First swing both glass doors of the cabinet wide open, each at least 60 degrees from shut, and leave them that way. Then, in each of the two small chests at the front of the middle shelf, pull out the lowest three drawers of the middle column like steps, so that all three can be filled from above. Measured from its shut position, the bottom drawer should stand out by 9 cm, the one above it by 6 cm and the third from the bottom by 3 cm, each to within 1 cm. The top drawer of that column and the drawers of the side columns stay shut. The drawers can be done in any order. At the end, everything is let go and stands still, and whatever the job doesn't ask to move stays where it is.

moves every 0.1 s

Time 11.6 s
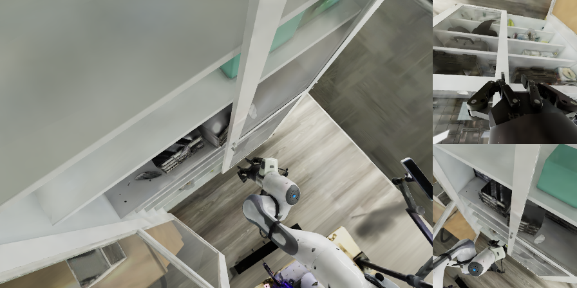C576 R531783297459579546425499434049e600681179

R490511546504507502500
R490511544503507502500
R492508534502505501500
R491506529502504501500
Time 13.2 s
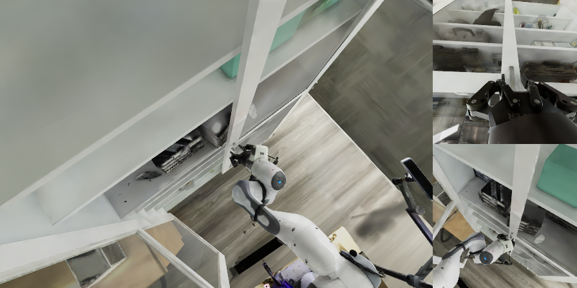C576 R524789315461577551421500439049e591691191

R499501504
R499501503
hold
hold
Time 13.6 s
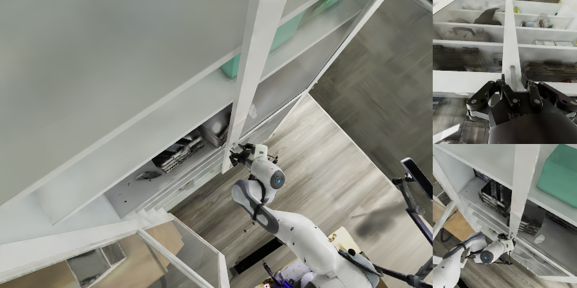C576 R523789316462576552420501440049e590692192

hold
hold
hold
hold
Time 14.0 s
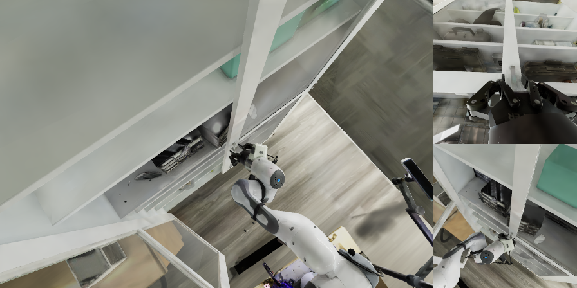C576 R523789316462577552420501440049e590692192

R501500499500500501460
R501499499500500501460
R501499499500500501460
R501499499500500501463
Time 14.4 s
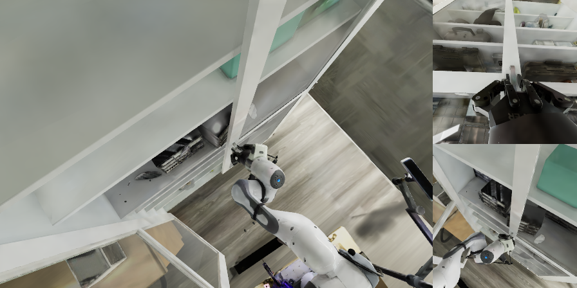C576 R523789316462577552420501440027e590692192

R501499499500500500473
R500499499500499500482
R501499499500500500486
R501499499500500500486
R501499499500500500486
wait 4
R508499489500497500490
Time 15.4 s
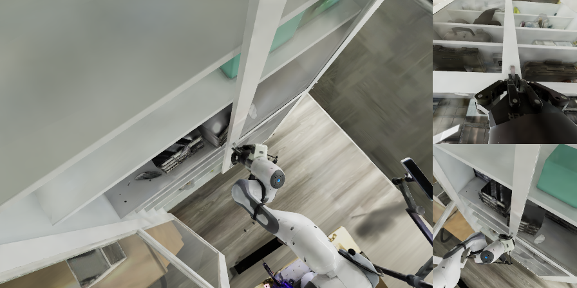C576 R523789316461577551420500440014e591692192

R515499480499495500490
R524499469499492500490
R530499462499491499490
R537499457500490498490
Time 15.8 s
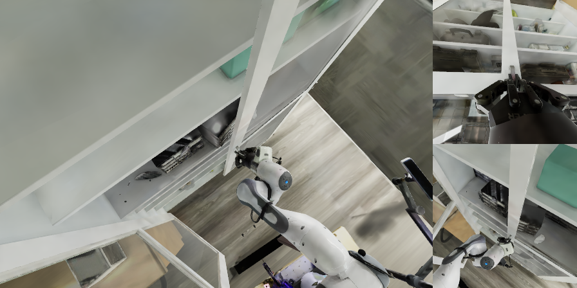C576 R528789311457577548424498435014e597689191

R540499455500490497490
R538499458500491497490
R540499459499491497490
R541499460499491498490
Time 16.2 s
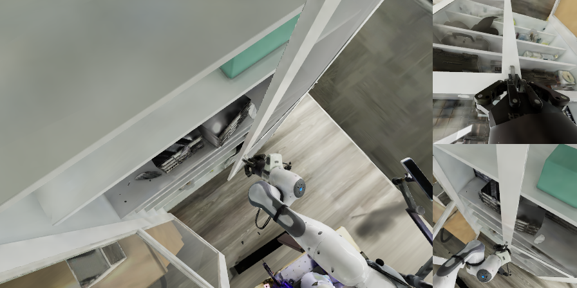C576 R538789301454577544431499428014e605683185

R541499462499491498490
R544499462499491498490
R546499463499491498490
R545499464500491499490
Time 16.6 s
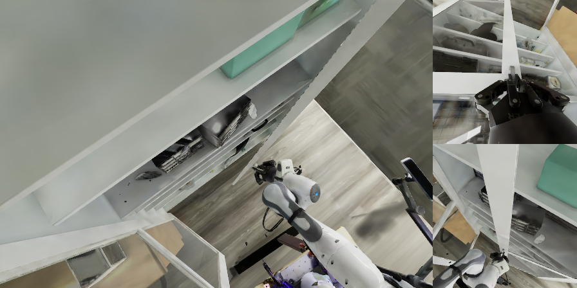C576 R548789292451578538438499422014e610678178

R547499466500491499490
R548499467500491499490
R548499468500492498490
R549499470500492498490
